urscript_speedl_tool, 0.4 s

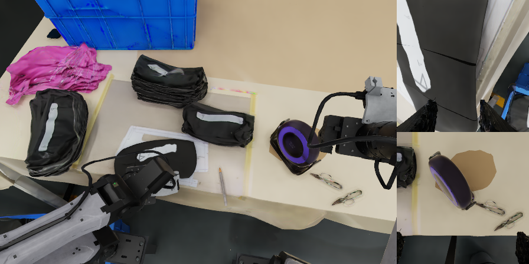R 298 454 206, 8 90 43, 98 0 -18, 94. L -153 703 196, -7 86 50, 11 50 -86, 37. Camera 752, 0 90 44, 100 0 0

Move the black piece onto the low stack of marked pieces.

speedl(in_tool([0.000, 0.000, 0.000, 0.00, 0.00, 0.00]), a=5) # right
rq_move(0) # right
speedl(in_tool([-0.003, -0.126, 0.022, -0.64, 0.00, 0.00]), a=5) # left
rq_move(152) # left
